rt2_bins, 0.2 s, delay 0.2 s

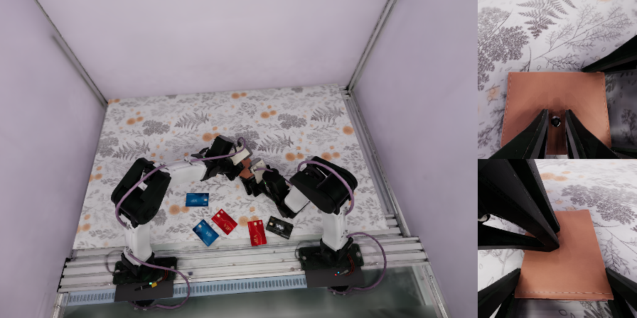R 325 -68 12, 75 48 -46, 54 -84 0, 76. L 354 -33 29, 34 -54 -77, -84 -54 0, 19. Camera -119 -12 912, 50 -1 -87, -7 -100 -2

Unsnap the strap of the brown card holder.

0 128 128 128 128 128 128 70 126 129 130 104 112 129 242
